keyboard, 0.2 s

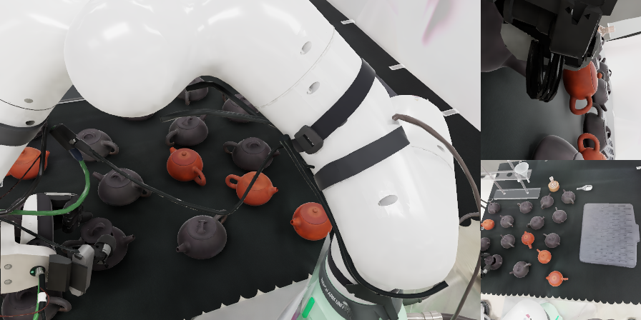R -237 645 469, 61 51 61, -70 -1 71, 54, tips -13 -77 260, -14 2 267, -38 -48 187, -55 -49 184, -73 -50 175. Camera 724, 2 70 71, 100 -4 0

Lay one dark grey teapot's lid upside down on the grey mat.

> d7 r21 w10 e1 j3 x21
